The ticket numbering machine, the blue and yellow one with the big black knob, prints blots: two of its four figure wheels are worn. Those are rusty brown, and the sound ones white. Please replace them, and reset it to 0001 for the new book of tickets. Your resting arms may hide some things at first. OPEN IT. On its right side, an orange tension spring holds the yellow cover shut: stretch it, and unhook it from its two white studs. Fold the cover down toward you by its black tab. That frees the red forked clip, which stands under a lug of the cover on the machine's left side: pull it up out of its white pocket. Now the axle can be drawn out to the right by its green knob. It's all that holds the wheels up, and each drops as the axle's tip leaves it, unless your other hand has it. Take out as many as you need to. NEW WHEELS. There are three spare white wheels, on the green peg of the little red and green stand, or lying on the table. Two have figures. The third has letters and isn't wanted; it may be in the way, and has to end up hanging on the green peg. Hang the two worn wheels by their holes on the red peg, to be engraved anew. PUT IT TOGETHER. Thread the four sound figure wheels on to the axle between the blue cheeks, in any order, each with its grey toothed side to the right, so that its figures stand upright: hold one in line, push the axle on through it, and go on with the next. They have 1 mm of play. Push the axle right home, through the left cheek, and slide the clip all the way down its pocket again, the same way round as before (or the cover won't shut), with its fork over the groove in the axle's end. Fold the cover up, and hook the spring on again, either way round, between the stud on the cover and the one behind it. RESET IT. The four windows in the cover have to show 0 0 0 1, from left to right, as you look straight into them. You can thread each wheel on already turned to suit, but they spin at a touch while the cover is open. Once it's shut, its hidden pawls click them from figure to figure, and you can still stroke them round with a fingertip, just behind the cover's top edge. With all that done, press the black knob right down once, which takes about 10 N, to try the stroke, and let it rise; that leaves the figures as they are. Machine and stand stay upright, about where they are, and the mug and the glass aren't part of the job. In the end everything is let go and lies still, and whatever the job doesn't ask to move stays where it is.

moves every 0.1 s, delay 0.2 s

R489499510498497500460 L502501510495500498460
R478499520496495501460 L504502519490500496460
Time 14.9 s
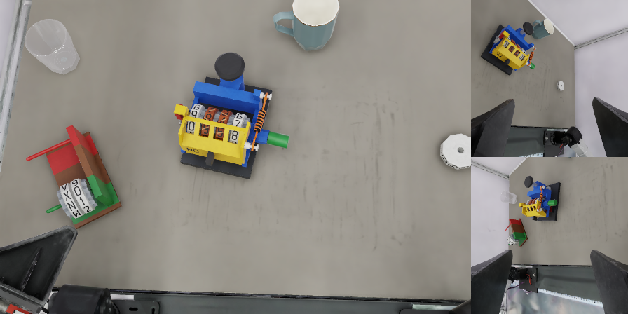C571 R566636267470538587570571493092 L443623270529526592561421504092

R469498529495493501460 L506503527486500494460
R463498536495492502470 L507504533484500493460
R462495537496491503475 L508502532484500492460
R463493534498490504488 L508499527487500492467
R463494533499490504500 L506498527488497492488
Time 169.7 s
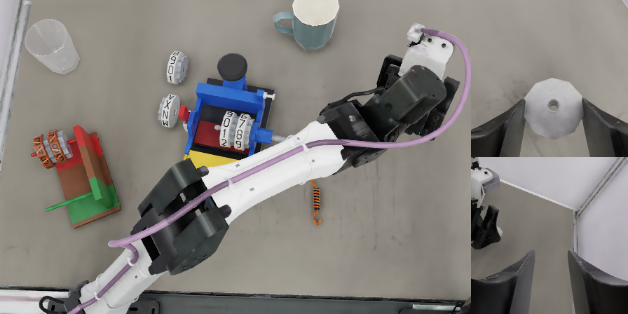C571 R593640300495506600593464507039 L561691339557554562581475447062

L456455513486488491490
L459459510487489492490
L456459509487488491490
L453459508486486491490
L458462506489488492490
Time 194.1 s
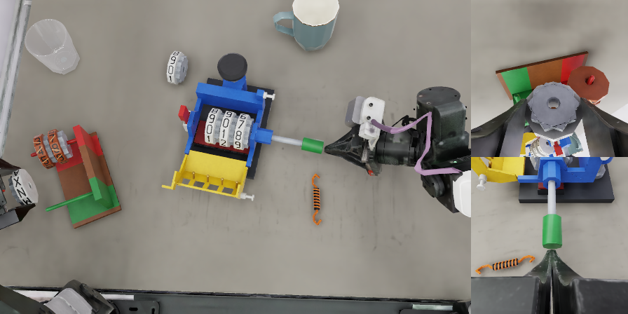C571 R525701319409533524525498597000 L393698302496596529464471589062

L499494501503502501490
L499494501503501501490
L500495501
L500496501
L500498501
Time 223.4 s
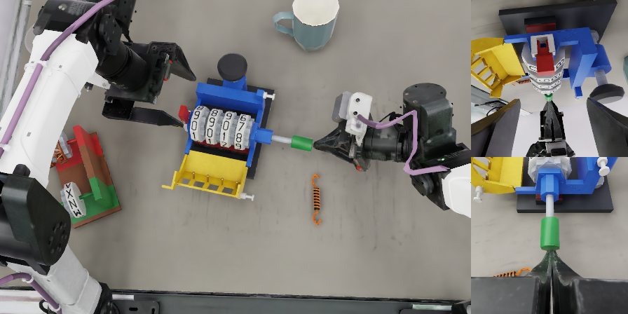C571 R520701321409533525525497597000 L464685335528596501525492597078

L494497493494501500500
L496495494497501500500
L497495496
L497495498
L497495498
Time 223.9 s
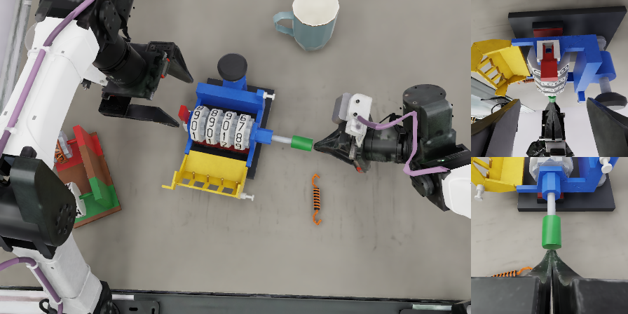C571 R520701321409533524525498597000 L463686335528596495526498597078

L497495498
L498497499
hold
hold
hold
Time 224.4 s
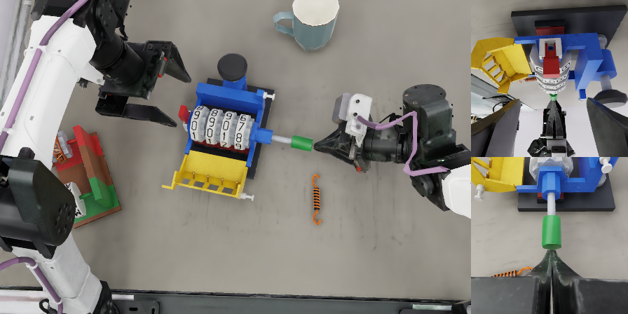C571 R520701321409533524525498597000 L462684334528596494526498597078

hold
hold
L500511501500499500494
L500519500500499501494
L501524500499499501488
L501525499499499501488
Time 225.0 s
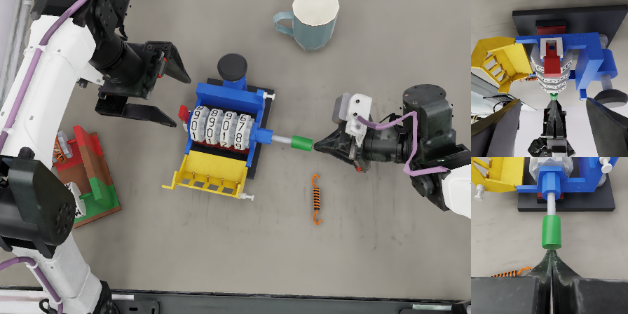C571 R520701321409533524525498597000 L462685334528596493526499597073

L501520501501499501488
L500519501501499501488
L500517501501499501488
L500515501501499501488
L500515501501499501491
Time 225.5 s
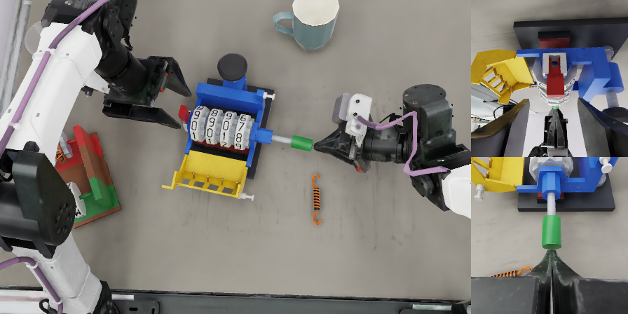C571 R520701321409533524525498597000 L462691333527596492526500597052

L500515500500499501495
L500514499
L500512499
L500510498
L500509498
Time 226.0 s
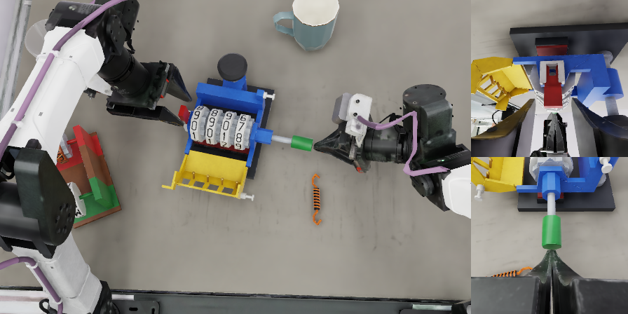C571 R520701321409533524525498597000 L462694334528596493526499597043

L500508498
L499508497
L499508497
L499507497
L500504499
